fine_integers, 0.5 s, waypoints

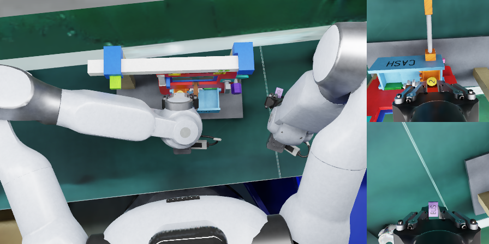R 365 -304 76, 41 -14 -90, 39 92 3, 19. L 391 -23 123, 44 -3 -90, 7 100 0, 20. Camera 120 -3 1273, 17 -2 -99, -11 -99 0
36501,-30384,7558,5433,26399,-778,1873,39105,-2346,12254,989,26857,-261,2049

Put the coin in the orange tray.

36478,-30384,7566,5449,26395,-769,0,39317,-2297,11805,1024,26760,-228,3352
